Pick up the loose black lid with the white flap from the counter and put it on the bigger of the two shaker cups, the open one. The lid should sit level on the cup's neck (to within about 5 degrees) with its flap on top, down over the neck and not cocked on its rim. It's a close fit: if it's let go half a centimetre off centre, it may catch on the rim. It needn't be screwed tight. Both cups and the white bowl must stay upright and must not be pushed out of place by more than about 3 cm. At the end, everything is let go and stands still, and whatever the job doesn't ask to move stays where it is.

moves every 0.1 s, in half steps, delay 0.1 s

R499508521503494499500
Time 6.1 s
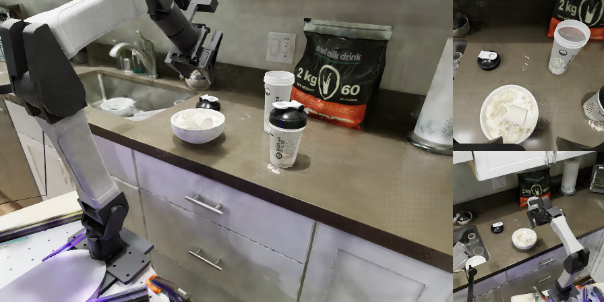C530 R487557438539568563585501447073

R499516544507486499500
R499530581512472499500
R493552612513460500500
R491570629513450502500
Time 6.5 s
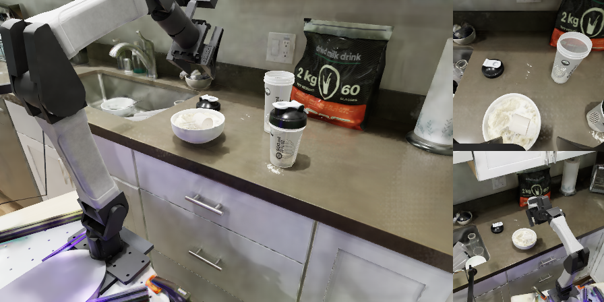C530 R488555444537562569587502451073

R491580633513446502500
R494574628515444501500
R491566624518442500500
R489560619519440498500
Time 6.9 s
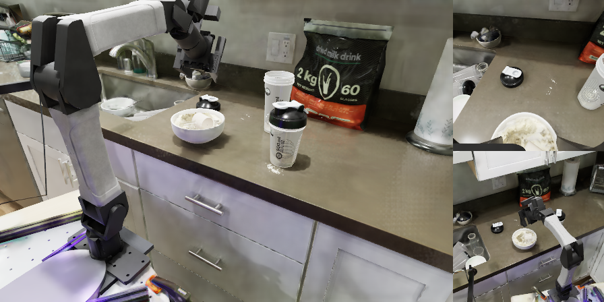C530 R488563462520556581596505472073

R491562616519442498500
R493564612519442498500
R495560611521442497500
R498550615524442496500
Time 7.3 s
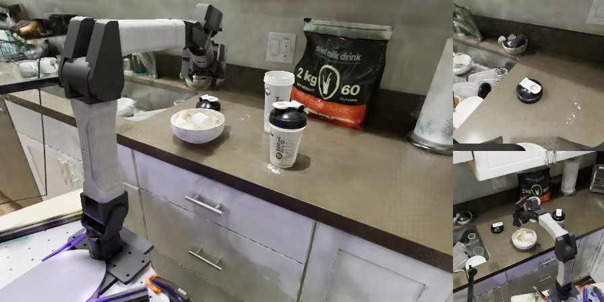C530 R487571479498548588600507499073

R500540615527442495500
R504538617527442495500
R505544614524444496500
R507550601520450496500
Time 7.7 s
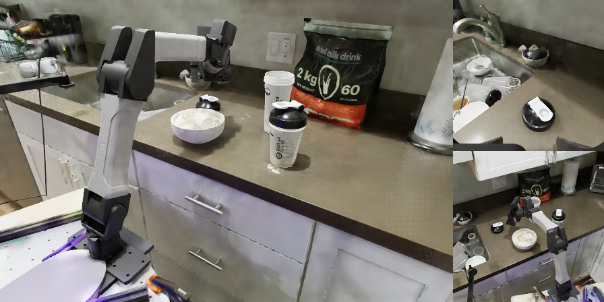C530 R488576497475536590597504525073

R507556583516456499500
R503552559508468502500
R500550542503476504500
R495548520496484505500
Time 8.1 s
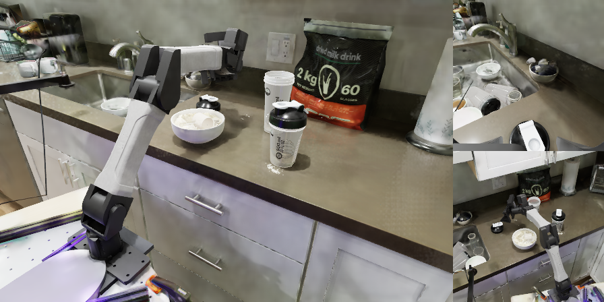C530 R491578512460527588590496543073

R493550505490488506500
R491556496487492509500
R492562494484494510500
R494566495484496510500
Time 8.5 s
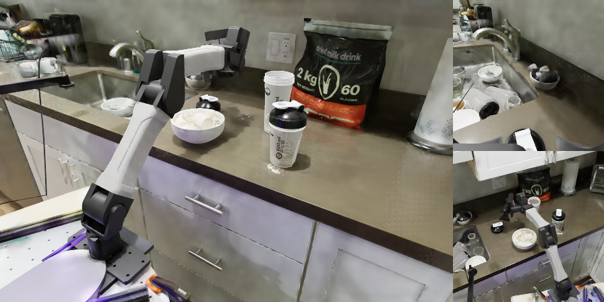C530 R491576514457524587588492546073

R494568495484496510500
R495562496484496510500
R495550496488498507500
R497530496491500505500
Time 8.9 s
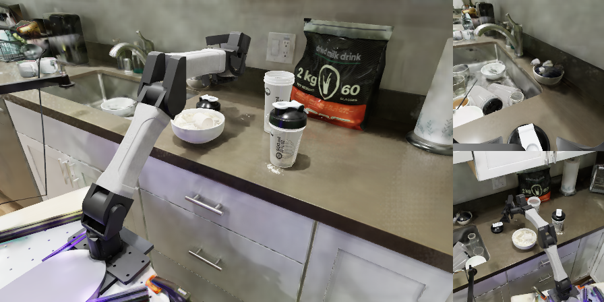C530 R491582514454527585588498548073

R499504497
R501494498
R500492500
R500492500
R500492500
R501492498
R501492498
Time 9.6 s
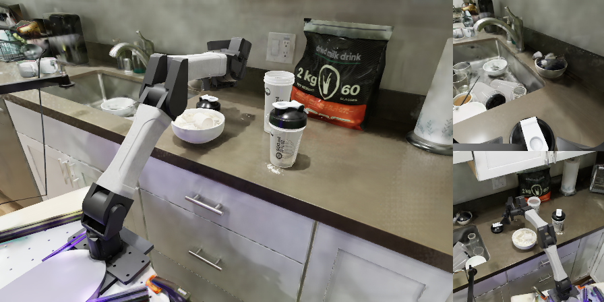C530 R490585514454529584588501548073

R502490501
R502484501
R502482501
R502484501
R502484501
R502484501
R502484501
R502484501
R502486501
R496496518509500500500
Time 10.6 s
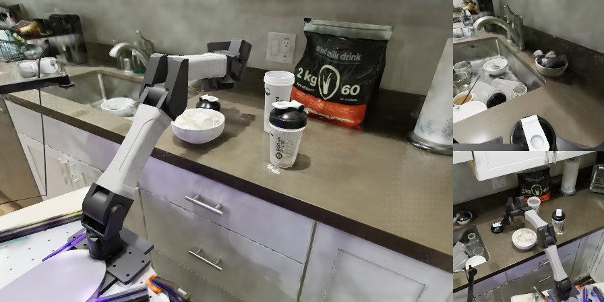C530 R490586513453529584588502548073

R488508534514502502500
R483532549519502507500
R478550560521504512500
R473552565519502511500
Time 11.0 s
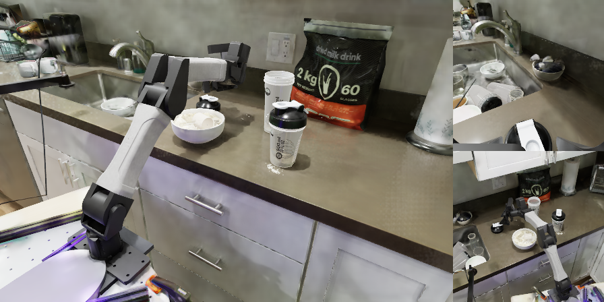C530 R490587516455523586588499547073

R476552564516502508500
R485562555508502506500
R492586545498502508500
R497598534491502509500
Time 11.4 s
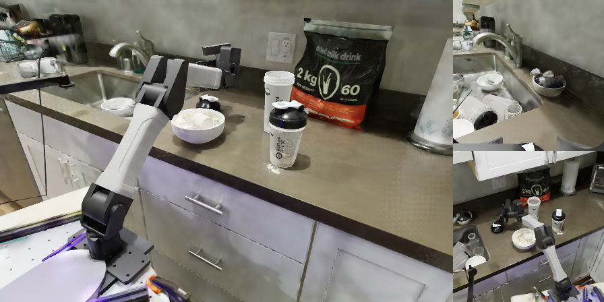C530 R486586524454512588588493547073

R498592528489502510500
R498572523492502507500
R497554521495502506500
R496546518496500505500
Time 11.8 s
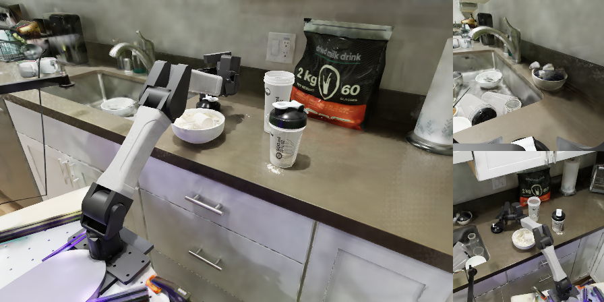C530 R486592525454513588588496547073

R497550516495500506500
R495552515493500505500
R495552515493500505500
R496552513492500507500
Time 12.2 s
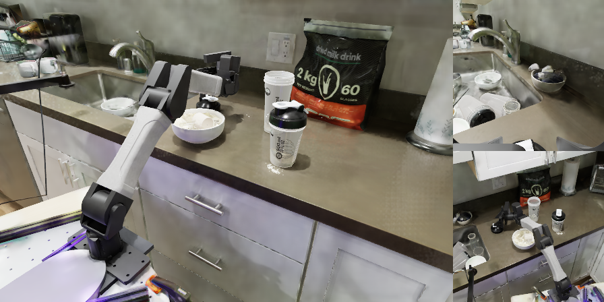C530 R486592526454512588588495546073

R497542507493500505500
R498524504494500504500
hold
R503490499
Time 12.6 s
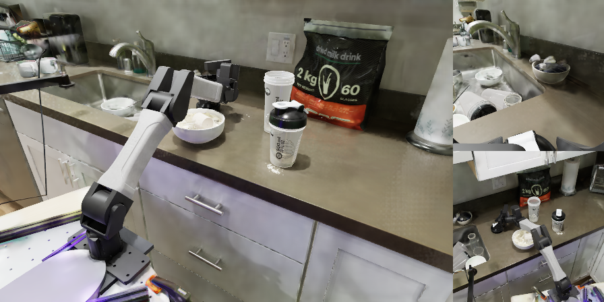C530 R485599528454514588588499547073

R501494498
R500502496
R500502496
R500502496
R500502496
hold
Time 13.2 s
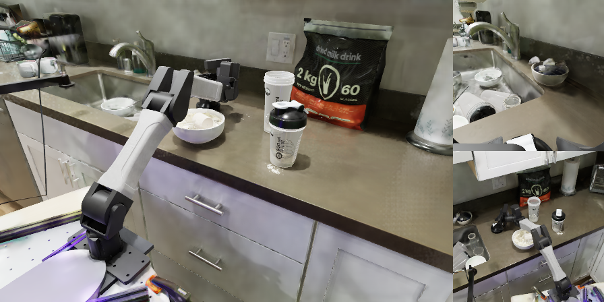C530 R486598528454514588588498547073

hold
hold
hold
R501496498
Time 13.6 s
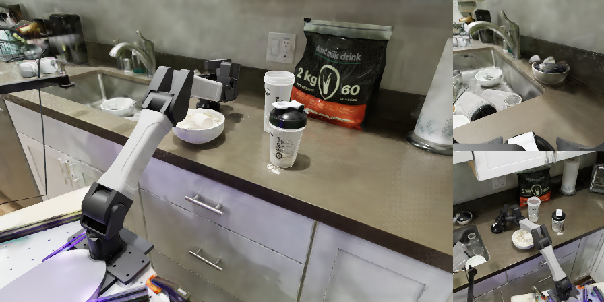C530 R485599528454515588588500547073

R501496498
R501496498
R500496500
R500496500
R501494498
R501492498
R500494500500500500460
R500494500501500498460
R500494500501502498460
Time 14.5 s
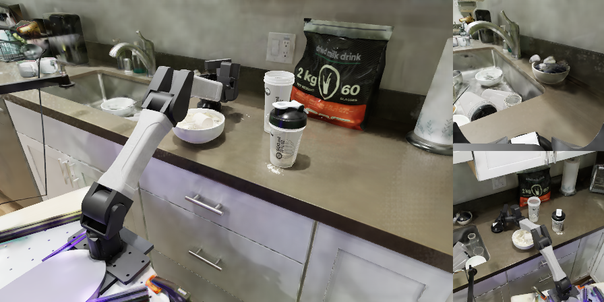C530 R485599527454515587588500547050

R500492500503500499460
R502492501503500499461
R502494501501502498461
R500492500
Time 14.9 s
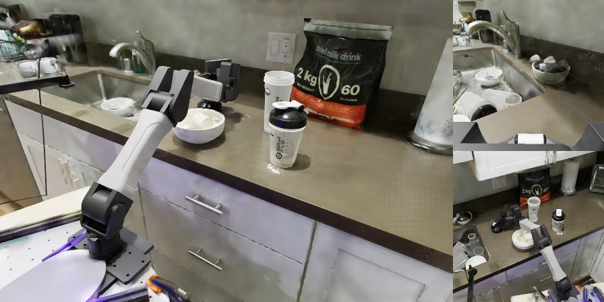C530 R485599527454515587588500547040

R501472498
R501452498
R504406491
R506360483
R511326468505506498490
R513312451508510497490
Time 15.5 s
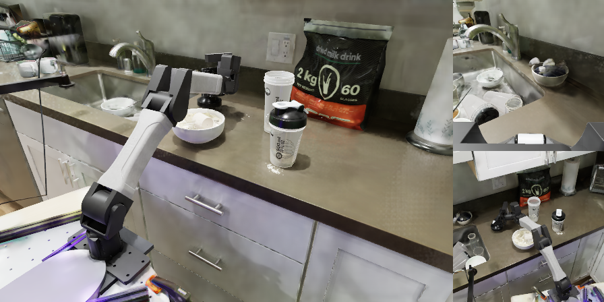C530 R485591527454517587589502546040

R521324428505516498490
R536342415504520500490
R549372399501524503490
R555404391495526506490
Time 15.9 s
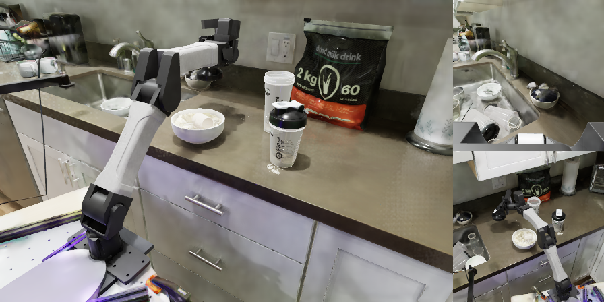C530 R487562518460512591591495541040

R558438384490526511490
R561456383490524511490
R563472379490524511490
R564474376493524510490
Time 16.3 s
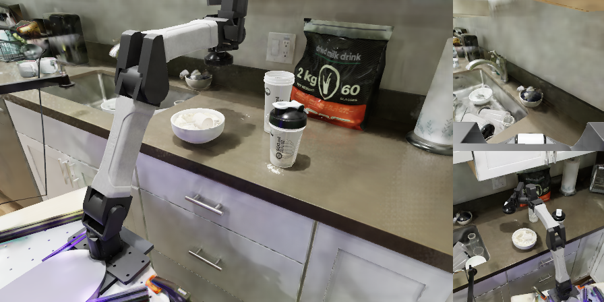C530 R497547499472513595596496528040

R567478375496522509490
R567480375498520508490
R571486379498518508490
R572494383498514508490
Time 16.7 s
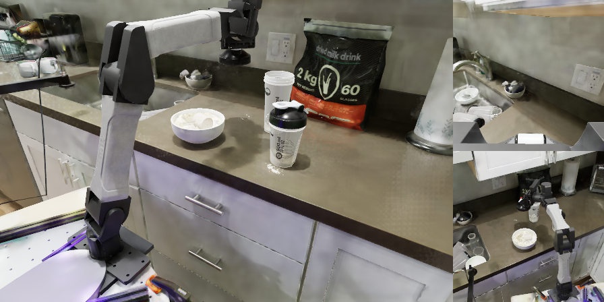C530 R511542479488513598599497512040

R575504394498510508490
R578514402498508508490
R570518423498504508490
R563516444499500506490
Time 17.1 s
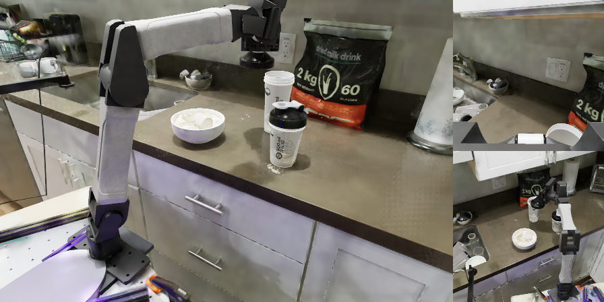C530 R526541461501513599600500499040

R548514470500496504490
R542516487501492503490
R528524498500492504490
R519526502497492505490
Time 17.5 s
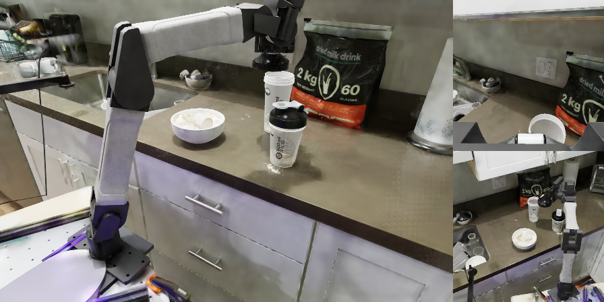C530 R533540454504513599600500496040

R512522503497492505490
R510518503500494504490
R510518503500494504490
R510520503500494504490
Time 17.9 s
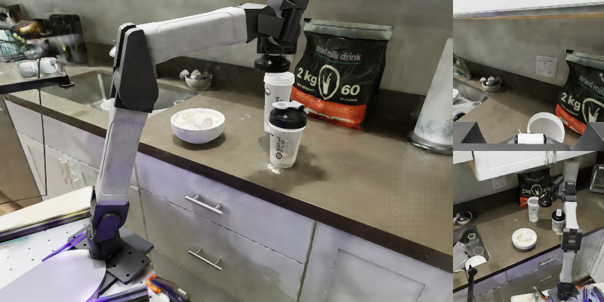C530 R534540454503514599600500497040

R510518503500496504490
R510514503
R504502500
R500494500
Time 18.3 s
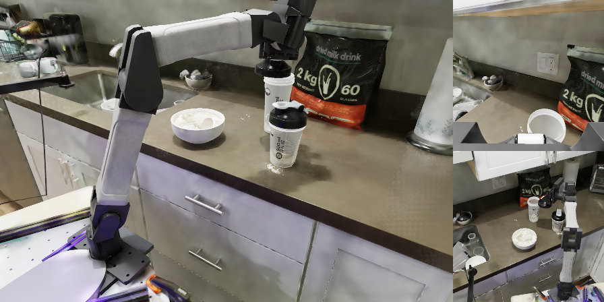C530 R535544454500514599600503499040

R498490499
R500492500
R500492500
R500492500
R500492500
R500492500
R500492500
R500492500
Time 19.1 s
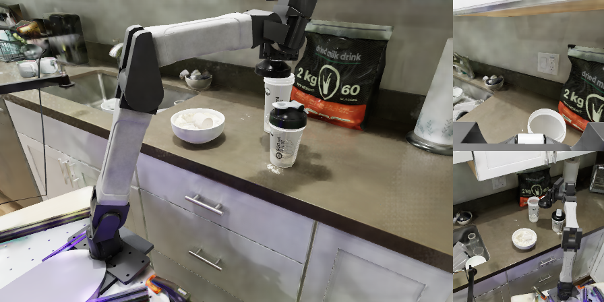C530 R535544454500514599600503500040

R500494500
R500494500
R500494500
R498496499
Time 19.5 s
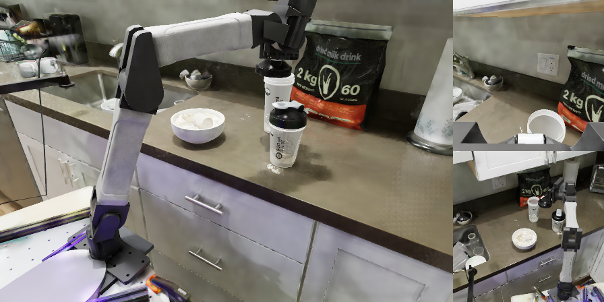C530 R535544455500514599600503500040

R498496499
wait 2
R501494507500508500490
R502490514500516500490
R505484527500532500490
R506482534500546500490
R497480543501552503490
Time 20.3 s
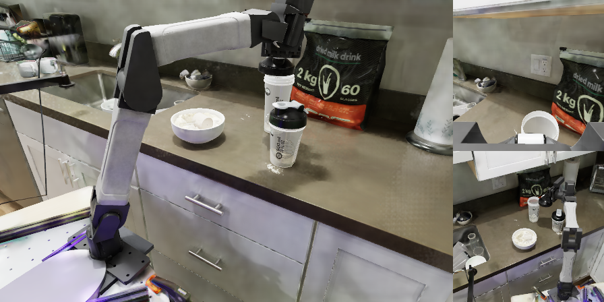C530 R537542455509514599600502491040

R499480544501558503490
R510484536501562503490
R517494528500566504490
R517502524500568504490
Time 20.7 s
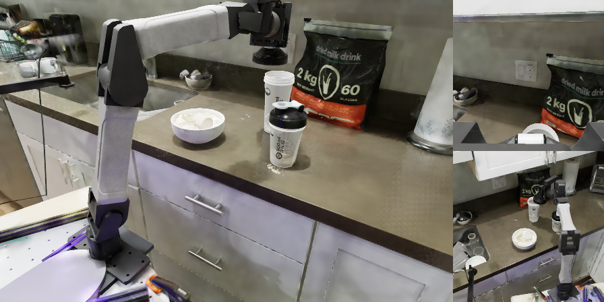C530 R535537463531513594595500469040

R515508520499568506490
R506510516501568507490
R502510510502568505490
R495510502500570504490
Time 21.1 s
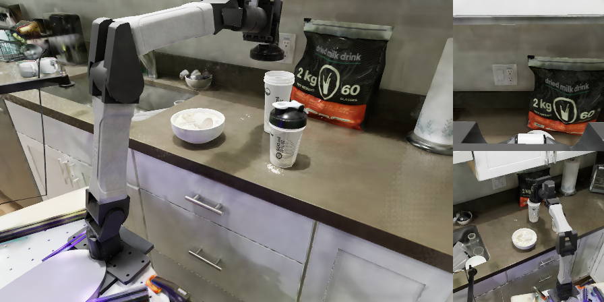C530 R535537470556513582583501444040

R489514495500570504490
R485520484500570504490
R484524477500570504490
R484532468500572504490
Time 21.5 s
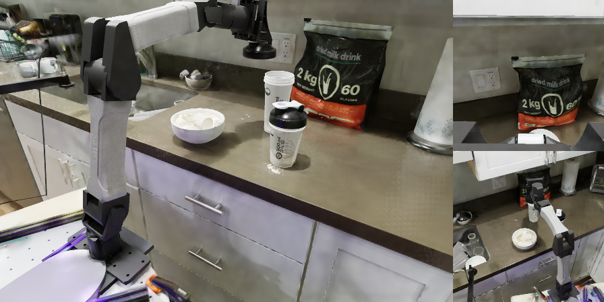C530 R531537472576513563564501423040

R481538466498570504490
R479546465498570504490
R477556465496570505490
R482562469495560506490
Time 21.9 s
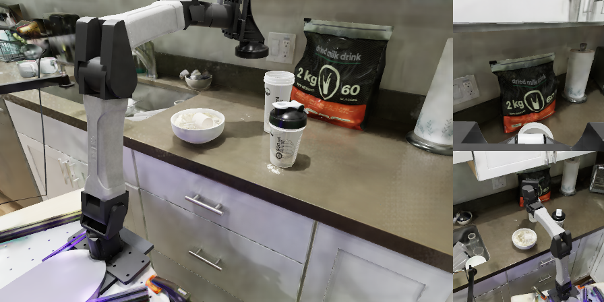C530 R525535469592510539539503408040

R487566476490550506490
R494558484488534506490
R497548488488522506490
R496540494488514506490
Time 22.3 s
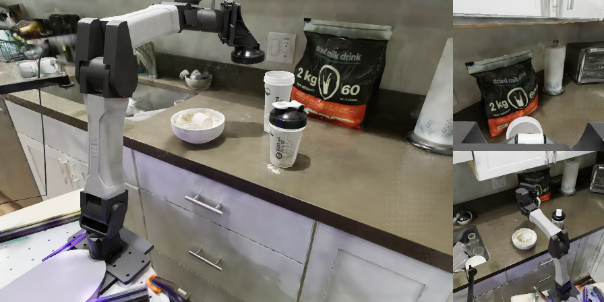C530 R524539466598510519519505402040

R494538499488508506490
R492538503486506506490
R493540505486504506490
R494536508487502505490
